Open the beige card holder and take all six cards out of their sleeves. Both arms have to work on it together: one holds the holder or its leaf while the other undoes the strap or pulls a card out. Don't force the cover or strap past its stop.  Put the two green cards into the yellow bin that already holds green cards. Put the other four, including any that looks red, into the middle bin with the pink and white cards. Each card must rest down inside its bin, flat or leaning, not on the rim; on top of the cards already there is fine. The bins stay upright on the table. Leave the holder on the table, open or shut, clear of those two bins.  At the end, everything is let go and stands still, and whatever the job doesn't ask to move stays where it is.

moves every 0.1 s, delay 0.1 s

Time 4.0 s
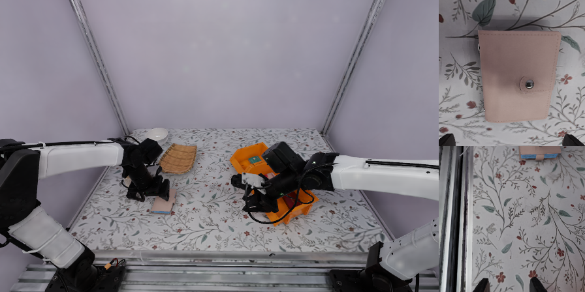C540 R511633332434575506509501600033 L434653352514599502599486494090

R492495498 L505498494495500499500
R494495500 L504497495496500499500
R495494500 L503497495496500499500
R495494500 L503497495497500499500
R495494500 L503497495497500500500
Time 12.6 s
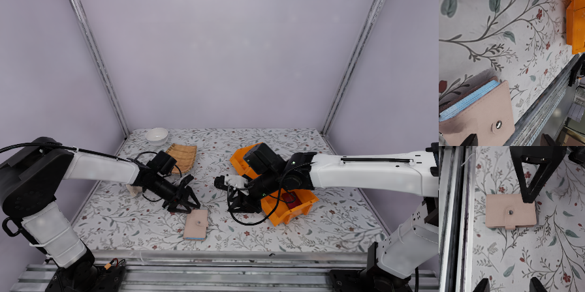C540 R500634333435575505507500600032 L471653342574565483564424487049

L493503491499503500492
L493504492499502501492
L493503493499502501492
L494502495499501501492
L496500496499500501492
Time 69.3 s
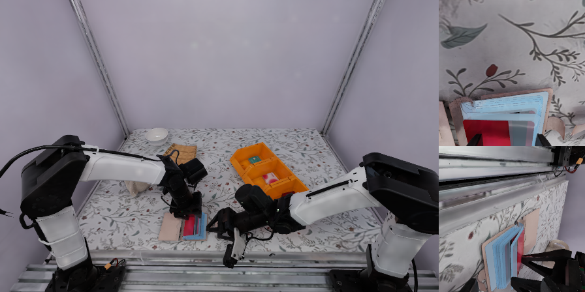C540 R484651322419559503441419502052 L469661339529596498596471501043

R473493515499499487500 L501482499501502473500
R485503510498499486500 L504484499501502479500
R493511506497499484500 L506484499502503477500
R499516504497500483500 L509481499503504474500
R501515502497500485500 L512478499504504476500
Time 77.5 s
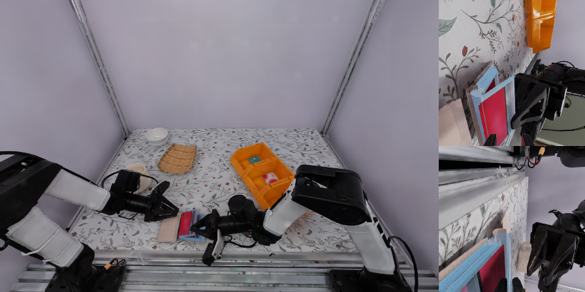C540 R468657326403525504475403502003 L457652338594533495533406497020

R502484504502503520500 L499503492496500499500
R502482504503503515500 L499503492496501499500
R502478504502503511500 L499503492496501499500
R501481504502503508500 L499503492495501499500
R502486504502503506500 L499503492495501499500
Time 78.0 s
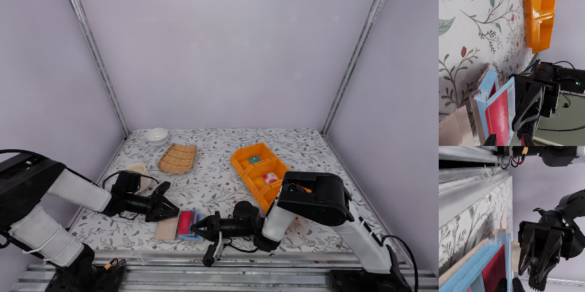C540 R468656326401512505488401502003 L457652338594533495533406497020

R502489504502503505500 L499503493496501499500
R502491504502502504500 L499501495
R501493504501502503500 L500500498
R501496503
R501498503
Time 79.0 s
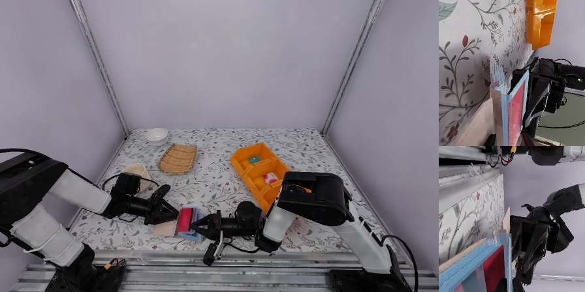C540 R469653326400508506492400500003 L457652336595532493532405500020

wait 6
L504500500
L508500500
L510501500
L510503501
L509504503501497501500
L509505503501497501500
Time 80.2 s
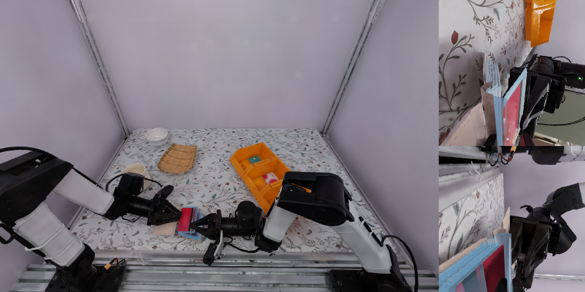C540 R469653326400508506492400500003 L460652335595531491531405501020

L506504503502497501500
L503503503502497501500
L501502503502497501500
L500502503502497502500
L500502502502498502494
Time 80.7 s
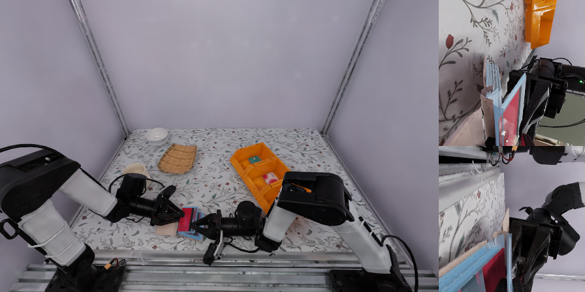C540 R469653327401508507492400501003 L462653335595530492531405501020

L500502502501498502494
L499502501501498501490
L499501501501499501492
L500500500501499500493
L501498501501500499495
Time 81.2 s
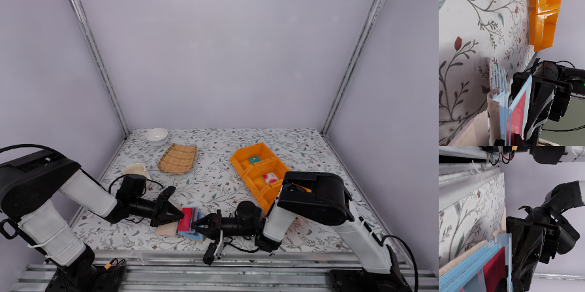C540 R469653327401508507492400501003 L461654336594532494533405501005

L500498501501500499495
L500498501
hold
L500499500499500500504
L498499500
L495499500
L490498500
L485498500
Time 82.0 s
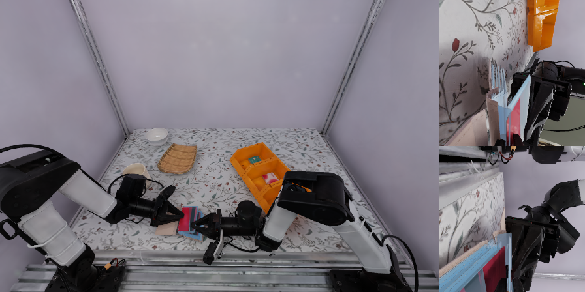C540 R469653327401508507492400501003 L461653336595532494532405500004

L479498499
R500504500 L475499500
R501506500 L472500500
R503509500499500497500 L470500500497499502500
R503510500499500497500 L469499500497499503500
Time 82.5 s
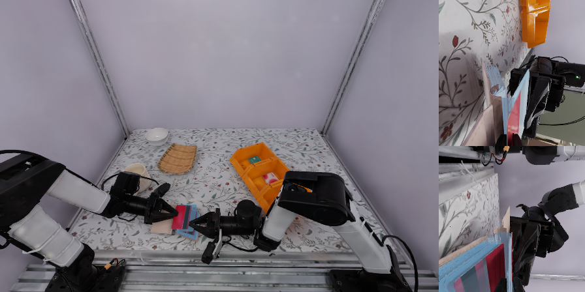C540 R468650327400505506495400499003 L455650336595529492529404498003

R504511500498500496500 L469498499497499503500
R504511500498500496500 L476500498497499503500
R503509500499500497500 L479498496497500503504
R500502499 L481494493498501502500
R498499500 L485484495
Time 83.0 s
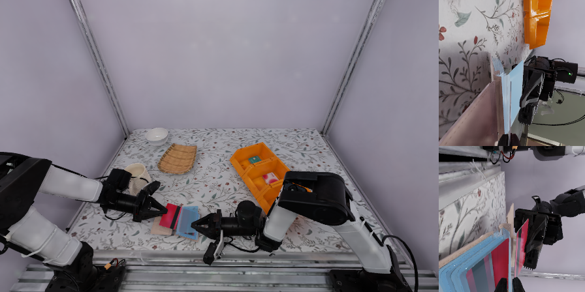C540 R469653327401509507491400501003 L446649338595531494532405500000

R498498500 L489478495
R498498500 L494482492
R498498500 L497488493499502500504
R498498500 L497494495
R499498501 L498497497
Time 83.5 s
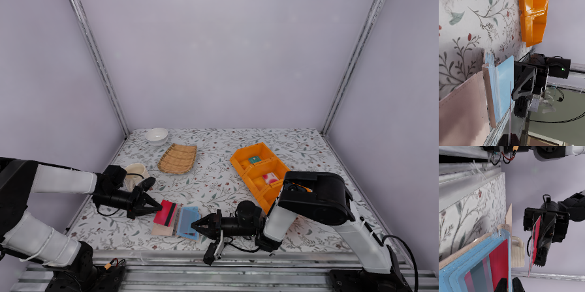C540 R469653327401509507491400501003 L444644337594532493532405499000

R499498500 L498496499
R499498501 L498497500
R499498501 L498497501
R499498501 L499498500
R499498501
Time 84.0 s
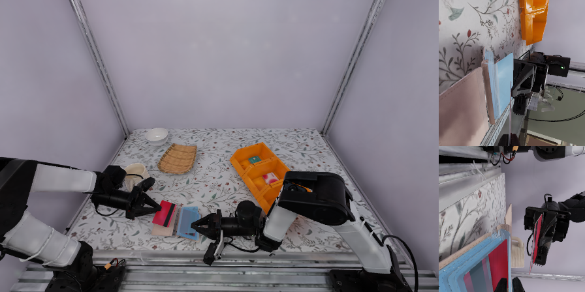C540 R469653327401509506491400501003 L444643337594532493532405499000

hold
hold
hold
hold
hold
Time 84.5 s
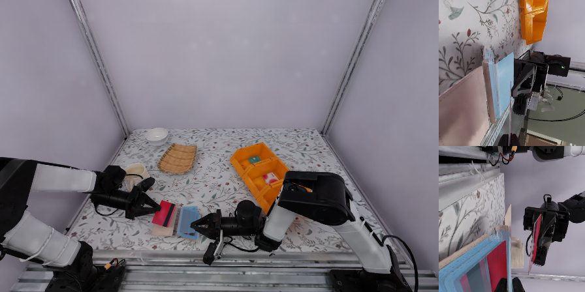C540 R469653327401508506492400500003 L444643336594532493532405499000

hold
hold
hold
hold
hold
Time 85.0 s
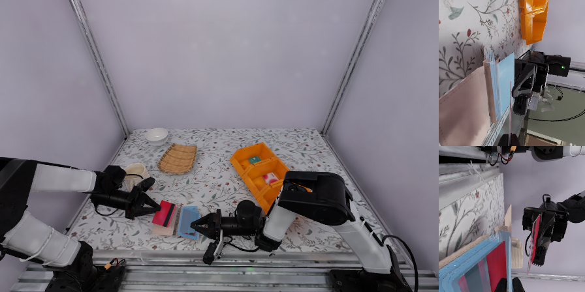C540 R469652327401508506492400500003 L444643336594532493532405499000

hold
R499503500499501493500 L501492505
R499506500499501486500 L503483511
R499508500498500480500 L511476521499497502500
R499505499498500476500 L519473526498495506500
R499501499499500482500 L517481519497495506500
R500505498499501481500 L523488523497492510500
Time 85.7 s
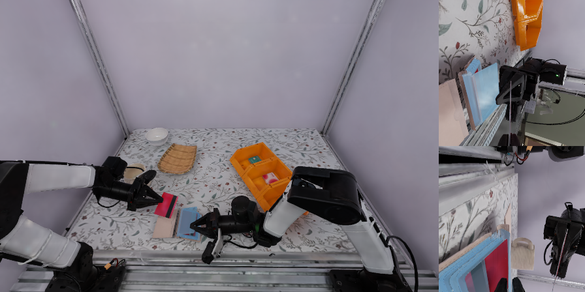C540 R468653327403524506476403501003 L447636342594534494534406499000

R503512498498501479500 L527496529496488513500
R504513497498501480500 L527499527497488513500
R504509497498501479500 L531495532500486513500
R504506496498500478500 L531494538501484514500
R504505495499500481500 L528494535501485513500
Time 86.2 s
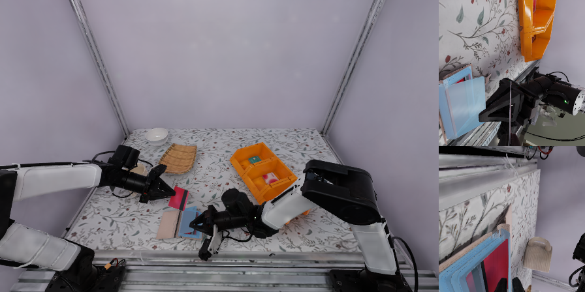C540 R467657329410542507458409504003 L457635347589546499546412507000

R505504493499499485500 L532497536501484514500
R507505492499499489500 L532503536499482515500
R507505492499499492500 L527505530499484514500
R502503493499499494514 L531504531501486512500
R497500493499499496512 L531504531501487510500
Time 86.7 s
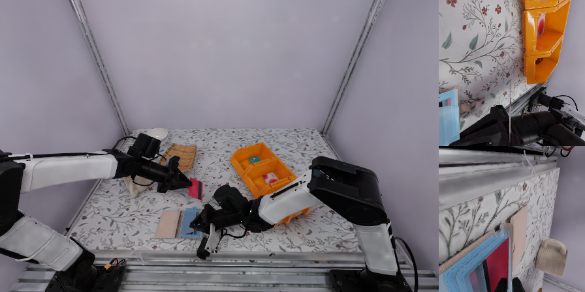C540 R468659329414551507449414503005 L470633355581559508557419513000

R496501493499499496510 L531504529501488509500
R495504492499499496500 L535506525501490508500
R496511491498499495500 L537506524501490507500
R496515491498500494500 L535505523502491506500
R495516492497500494509 L538507522502492505500
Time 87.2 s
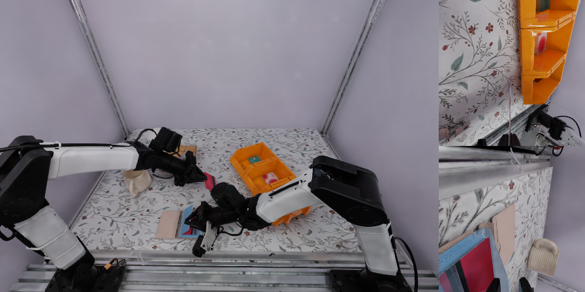C540 R464655330413548508451413502015 L484634362575565512563424517000

R495515492497500493509 L538508521502492505500
R496513492497500493507 L537507520502492505500
R494508492497500493532 L539507519502492505500
R492504491497500493532 L540507519501492505500
R492505491496499493521 L536507518501493505500
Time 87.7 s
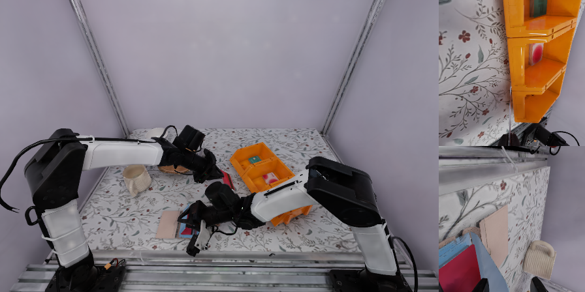C540 R459653331413548509452412501053 L499636366572568515565427520000

R490505491496499496527 L538508518501493505500
R489508492496500498526 L538510517501492506500
R490511491496500499517 L536510516501493506500
R486510490496500503500 L537510515501493506500
R483506491496500506500 L532511513501493506500
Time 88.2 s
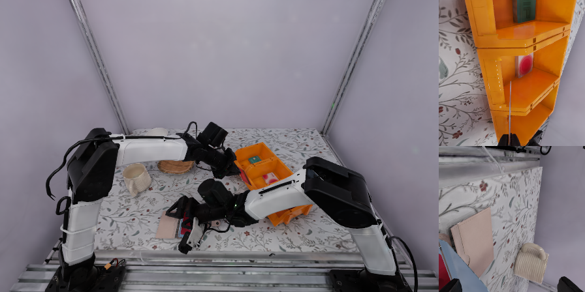C540 R454651331412546508454411500080 L515637371569571517567429522000

R482502493497500508500 L529510513501493506500
R485501494497500507500 L523510511501493505500
R484501494497500508500 L517510509501494505500
R483501493497499507500 L512510507501494504500
R483503492497499507500 L510508507502495504500
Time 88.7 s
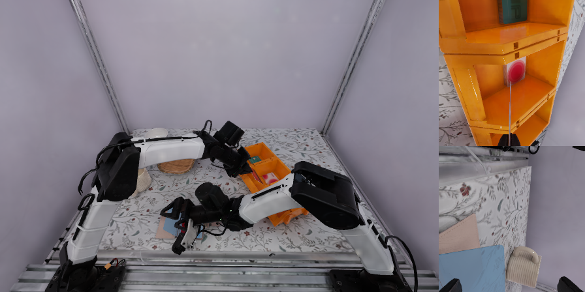C540 R448650332407536509464407499080 L524639374566573518569431524000

R486505491496499505500 L510508506502496503500
R488504490496499505500 L510507506502496503500
R488504491496499504500 L510507506502496503500
R488504491496499504500 L509507505502496503500
R488505491496499503500 L509507505502496503500
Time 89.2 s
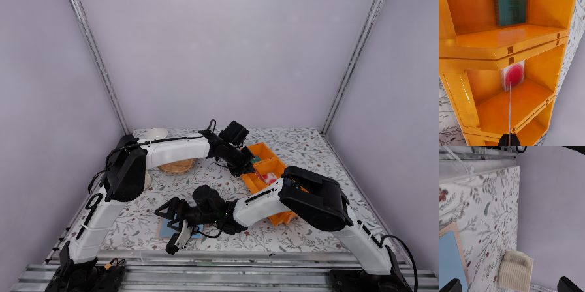C540 R443650332405528509472404499080 L527639375565574518569433525000

R492506491496499502500 L507506504502496502500
R495507491496499500500 L506506504502496502500
R498507491496499499500 L504506504502497502500
R498507491496499498500 L504505504503497502500
R499507491496499498500 L504505504503497502500
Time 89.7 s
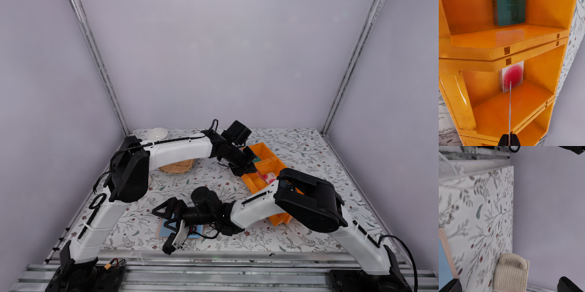C540 R441650332404525509475403499080 L528640375564574518570433526000

R499508491496499498500 L503505504503497502500
R499508491497499498500 L503505503502497501500
R500508494498499498500 L502503502
R501506497 L501501502
R501504500 L501501502
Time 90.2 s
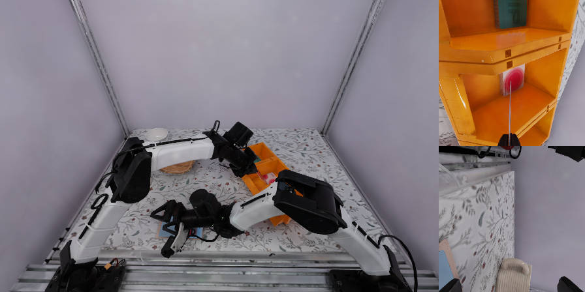C540 R441651330404526507474403501080 L528641376563575521570434527000

R501502501
R501502501
R501502501 L501499500
R501502501 L501498500
hold
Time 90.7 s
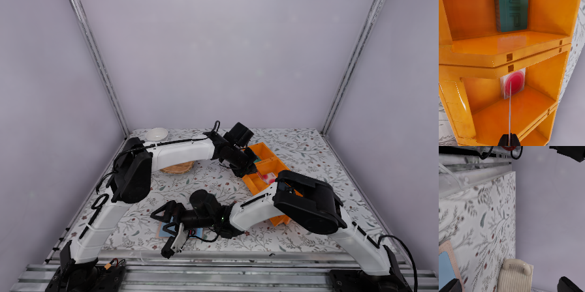C540 R441651330404526507474404501080 L529641376562575522570434527000

hold
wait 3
L500501500502503501500
L500502501504505502500
R506496499500500498500 L501504503508510503500
R512491499500500496500 L502505504511514504500
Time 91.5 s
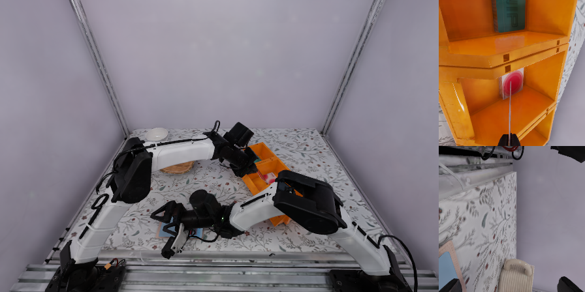C540 R441652329404527507473404502080 L529641376563575522571433524000

R527489498500500492494 L503506505513516505500
R540484496500500489494 L504506506514517505500
R540477497501500491492 L504501505512515504500
R541475501501500491488 L506501505510512503500
R544483501501500488488 L507502506508510502500
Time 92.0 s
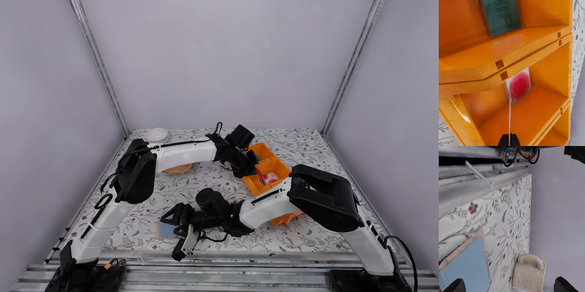C540 R451650327408538506462407504069 L530644377562575522576436505000

R547495499501499485488 L507505505507508502500
R550501497501499485492 L509512506504506502500
R551503496501499486495 L512515506503505501500
R550506496501499487500 L514514507502503500500
R548507490501499490500 L514517505501503501500
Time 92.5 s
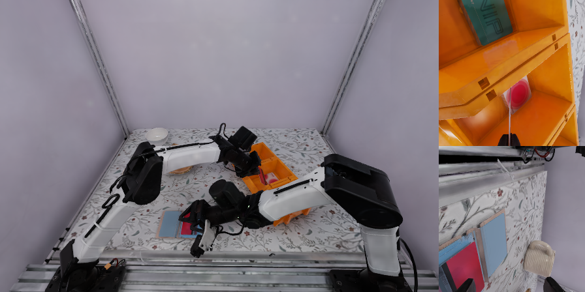C540 R468651327416553506447415505056 L533649380563575522577436498000

R544507484501498493500 L516517504
R544508478501498495500 L513510502
R543507477501498496500 L506506499
R529501485 L500502497500502502516
R515494492503499501500 L500497498501502501516
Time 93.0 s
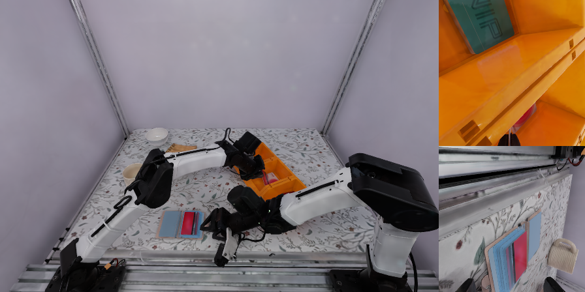C540 R485656321422562505439421508056 L537654381563575522577436497002

R503490497504499503500 L500496499501502501513
R501491497504499503500 L500496499
R501491497504499503500 L500496499
R502492498504499503500
R502492499503500502500 L493494496
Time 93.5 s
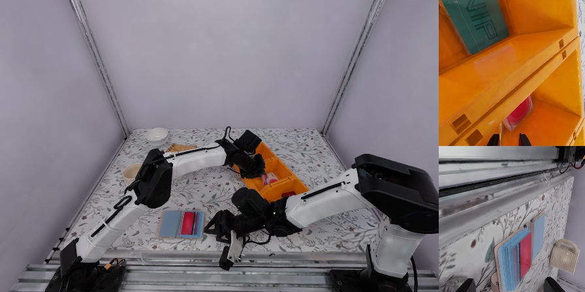C540 R485655320421561505439421506056 L538652382563574522577436496015

R501494501 L487486494
R500497501 L478475491
L472458489
R501502500 L474438492503500495500
R501502499 L471436490503500497511
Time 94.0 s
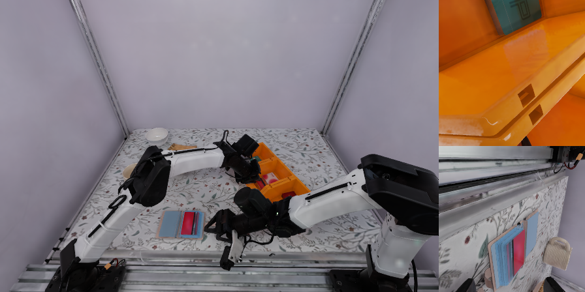C540 R485653320420559506441419504056 L530653376558580518581442497015

R500502499 L464451489501501503511
R500502499 L454471486498501509508
L460487489497500510500
L455494487496500512511
R501502500 L453493486497500512510
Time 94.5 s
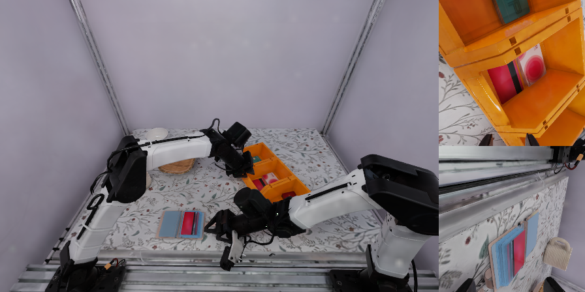C540 R485653320420559506441419504056 L521642372554583516584446495030

L447490483497500514507
L456484488498499510500
L456482489499499510511
L453486487498499512511
L445492482497499515507
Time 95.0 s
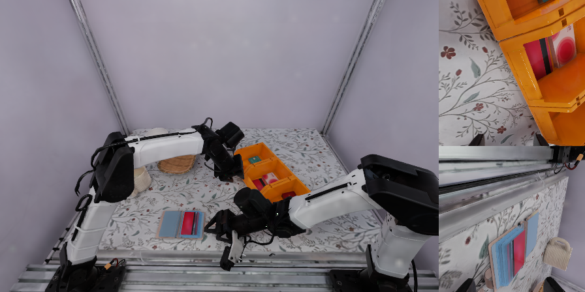C540 R485653320420559506441419504056 L507642365542590511591459495046

L453492487498499512500
L452494484498499513511
L452495483498499514511
L447499478497500516508
L455498482497499513500
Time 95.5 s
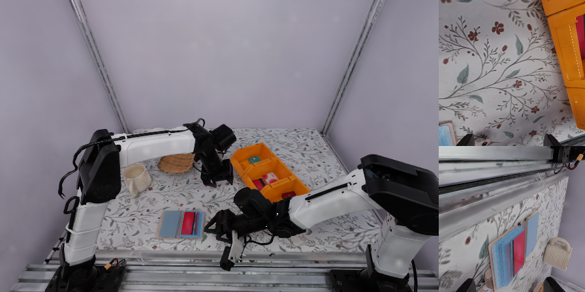C540 R485653320420559506441419504056 L493643359527596506596474495057

L458502479498499513500
L460507477498499513500
L457514471498500514500
L465509478498499511500
L472509476499500510500
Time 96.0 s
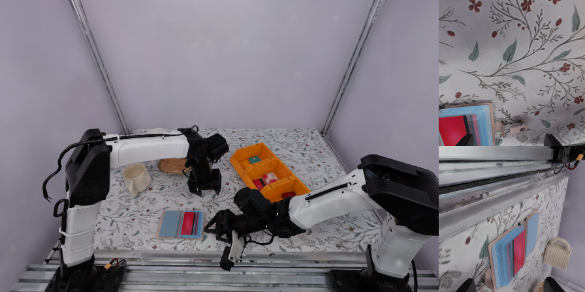C540 R485653320420559506441419504056 L480648351512599501599488495058

L478508478500500508500
L478511477500499509500
L480510480500498507500
L485505487501497505500
L485503490502497504500
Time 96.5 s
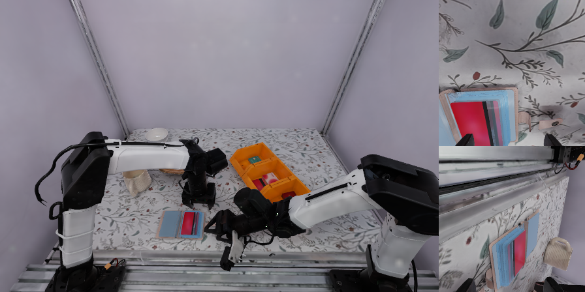C540 R485653320420559506441420504056 L475654343502600498600498491058

L487501492502496503500
L488500492502496503500
L489499492502496503500
L489499493502496503500
L488500492502497503500
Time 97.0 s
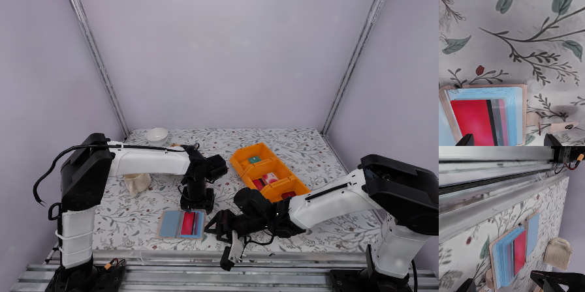C540 R485653320420559506441420504056 L474657341499600498600501491058

L488500492502497503500
L489498494502496502500
L491495497502496501500
L491493499502496501500
L491493499502496501500
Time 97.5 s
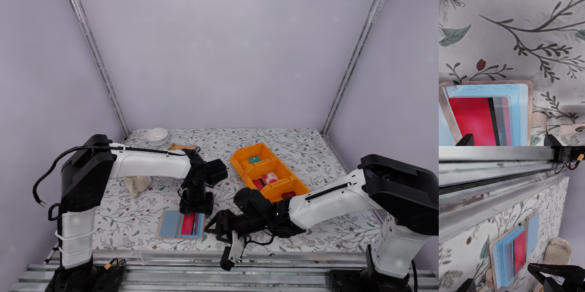C540 R485653320420559506441420504056 L473659339497600497600503491058

L491493499502496501500
L491493499502496501500
L492493499502497501500
L494496500
L495500499
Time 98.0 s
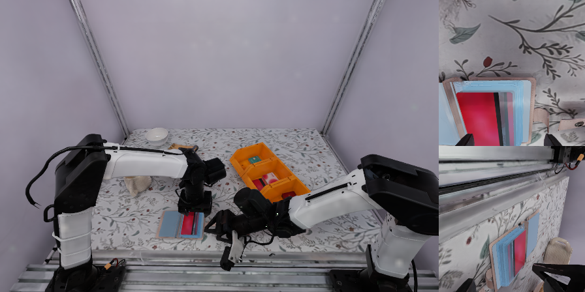C540 R485653320420559506441420504056 L472656339498600500600502493058

L496503498
L496503498
L498502499
L499502499
hold
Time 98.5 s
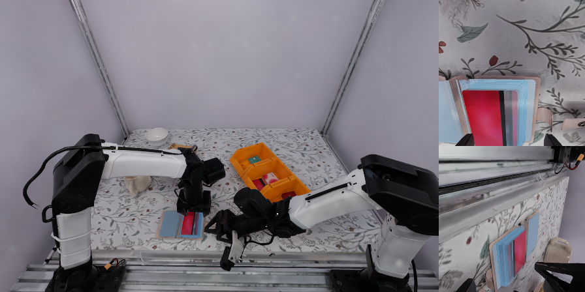C540 R485653320420559506441420504056 L471656339497600500600503494058

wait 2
L497508502499499499500
L494512504
L495513504
L499511506500499496500
L502510508501499495500
L502510507501500495500
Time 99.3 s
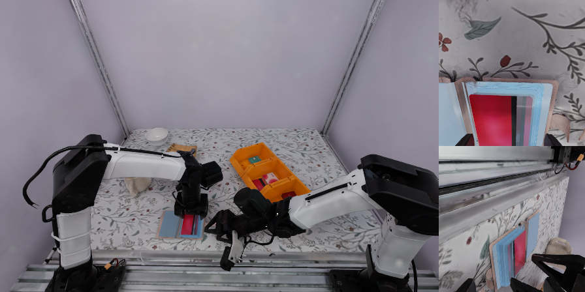C540 R485653320420559506441420504056 L467661339494600498600505496058

L504509506501500495500
L507508506501501495500
L507505505501501495500
L507506505501501496500
L506508504500501496500
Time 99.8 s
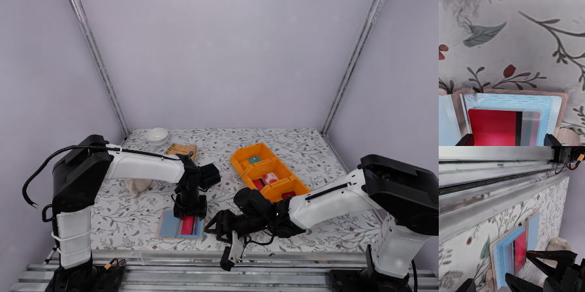C540 R485654320420559506441420504056 L467663339496600499600504496058

L505507504500501497500
L505506503500501497500
L504505503499501497500
L504505503499501497494
L504505503499501498494
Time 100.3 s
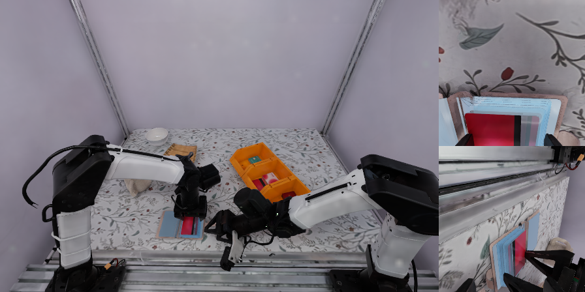C540 R485654320420559506441420504056 L467664339497600499600503497057

L504505503499501498489
L503505502499501498489
L503504502500501499489
L501505502500501500489
L499506502500501500489
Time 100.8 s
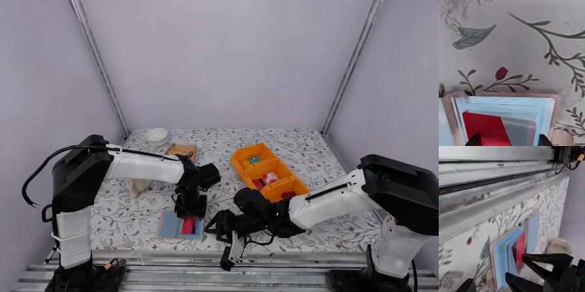C540 R485654320420559506441420504056 L468663339499600499600501496045

L499506502500501500494
L499505502500501500494
L498506502500501501494
L498506502500501501504
L498506502
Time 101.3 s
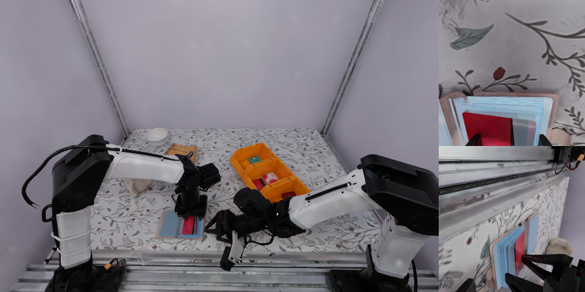C540 R485654320420559506441420504056 L469663339499600499600500496044

L498505502
L498505502
L498505502
L498505502
L498505502
L498505502
L498505502
L498505502
L498505502
L498505502
R500500500500500500495 L498498501500500493507
R500500500500500500495 L498491500500500486500
L498488500499500478500
L499486501499500475500
